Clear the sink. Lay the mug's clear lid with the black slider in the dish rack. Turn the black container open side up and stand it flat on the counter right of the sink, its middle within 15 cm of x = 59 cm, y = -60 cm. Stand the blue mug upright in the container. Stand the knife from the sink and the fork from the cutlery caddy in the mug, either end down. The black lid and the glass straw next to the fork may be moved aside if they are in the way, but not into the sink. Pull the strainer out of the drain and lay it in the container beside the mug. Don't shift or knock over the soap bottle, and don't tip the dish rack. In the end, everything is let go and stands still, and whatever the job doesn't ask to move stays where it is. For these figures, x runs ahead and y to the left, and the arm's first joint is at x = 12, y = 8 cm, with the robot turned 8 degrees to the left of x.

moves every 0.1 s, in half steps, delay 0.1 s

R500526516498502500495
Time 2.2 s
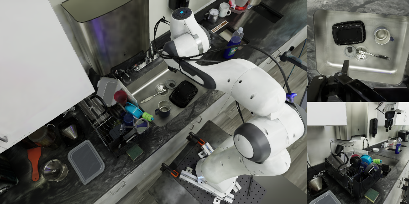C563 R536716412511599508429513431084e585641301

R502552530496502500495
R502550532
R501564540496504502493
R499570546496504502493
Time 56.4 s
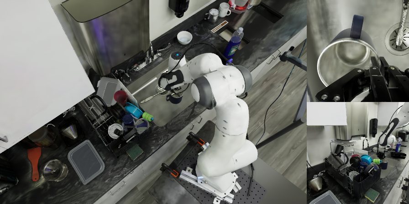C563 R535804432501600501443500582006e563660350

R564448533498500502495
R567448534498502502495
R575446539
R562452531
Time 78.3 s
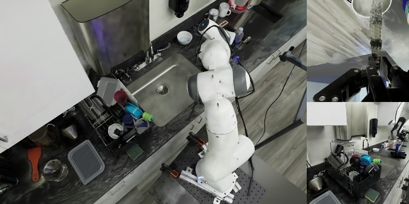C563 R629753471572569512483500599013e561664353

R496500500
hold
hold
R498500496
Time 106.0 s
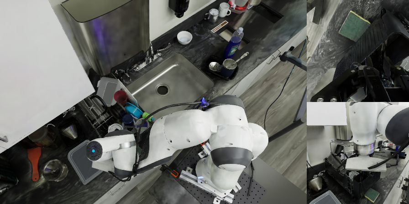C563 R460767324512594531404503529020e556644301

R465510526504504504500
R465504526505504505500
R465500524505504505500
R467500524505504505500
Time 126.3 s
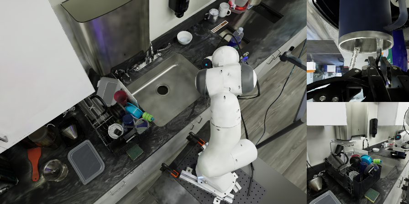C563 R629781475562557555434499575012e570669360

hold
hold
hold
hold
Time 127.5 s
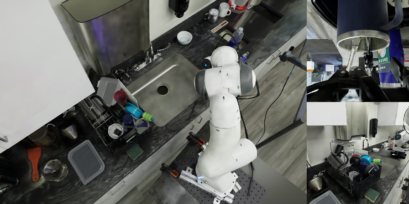C563 R625779474561556556433499574042e568666357

R432398421500504500515
R438384415498504500515
R447376414496504500530
R456372415494504501521
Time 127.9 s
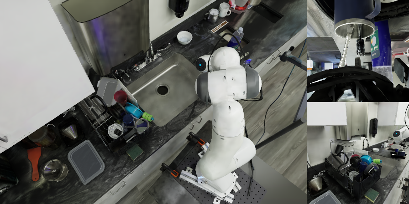C563 R615764468561554558433496574060e569656345

R462386420492504501525
R469400425492504501517
R481436440492504499508
R492466453492504499500
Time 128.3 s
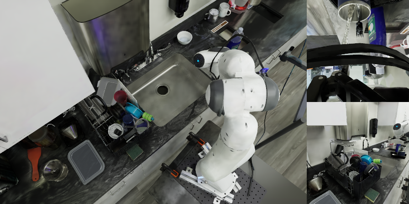C563 R610750462560554558433496574084e573648333

R498488464492504499500
R501498472492504497500
R501498478492504497500
R502496480494504497500
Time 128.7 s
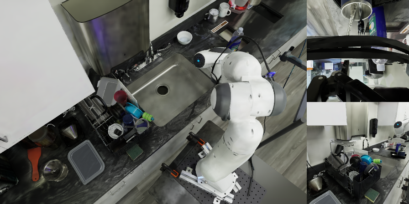C563 R609748459560555558433496574084e576646328

R500494484494504499500
R499494488
R501494494
R502498498
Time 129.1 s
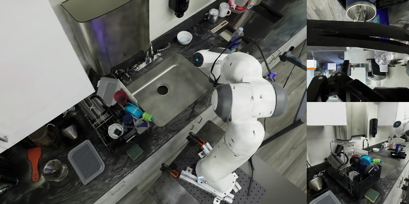C563 R609747457562556555434499575084e576645327

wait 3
R502502504
R502502504
R502502504
R502502504
R502502504
hold
hold
R498502504
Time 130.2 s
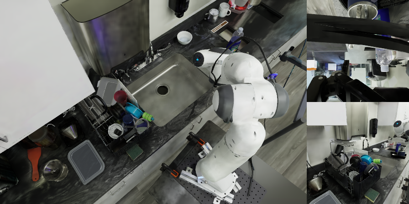C563 R609747457562556554435499576084e577645326

R498502504
R498500504
R498500504
R500500504
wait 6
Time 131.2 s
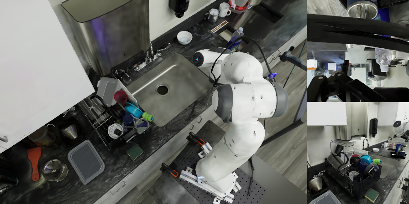C563 R609747457562556554435499576084e577645326

hold
hold
hold
hold
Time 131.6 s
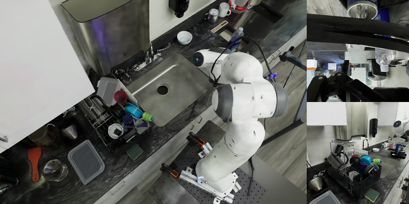C563 R609747457562556554435499576084e577645326

hold
hold
hold
hold
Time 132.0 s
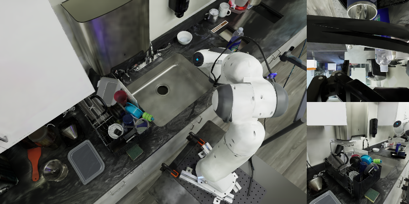C563 R609747457562556555434499575084e577645326

done
